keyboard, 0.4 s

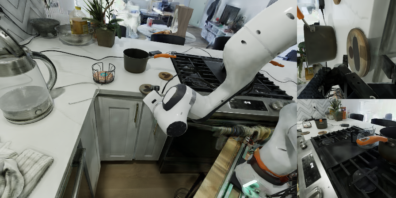R 82 460 619, -18 31 93, 6 95 -30, 54. Camera 472, 9 62 78, 99 -15 0

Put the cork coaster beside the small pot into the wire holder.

> a1 f1 w5
